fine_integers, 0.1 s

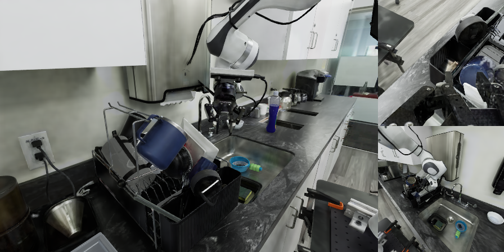R 468 50 256, -32 66 -68, 88 48 6, 36. Camera 241 564 472, 54 -77 -34, -82 -57 -1
46774,4992,25637,-11959,-20709,-5943,3640

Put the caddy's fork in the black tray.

47758,8499,25731,-12897,-19631,-5687,3652
